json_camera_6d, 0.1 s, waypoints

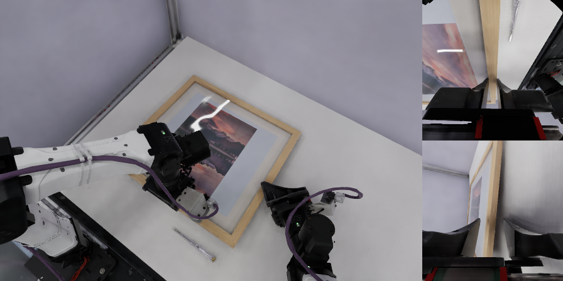R 160 137 731, -12 -67 74, 38 65 65, 59. L -128 132 700, -2 58 81, -56 67 -49, 21. Camera 756, 0 -45 -89
{"right": {"position": [0.160, 0.137, 0.731], "rotation": [0.916, -0.360, -0.177, 0.383, 0.653, 0.653], "gripper": 0.059}, "left": {"position": [-0.128, 0.132, 0.700], "rotation": [0.827, 0.465, -0.316, -0.562, 0.665, -0.492], "gripper": 0.021}}

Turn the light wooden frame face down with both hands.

{"right": {"position": [0.122, 0.115, 0.742], "rotation": [0.915, -0.363, -0.175, 0.384, 0.653, 0.653], "gripper": 0.060}, "left": {"position": [-0.132, 0.126, 0.686], "rotation": [0.831, 0.452, -0.323, -0.556, 0.651, -0.517], "gripper": 0.008}}
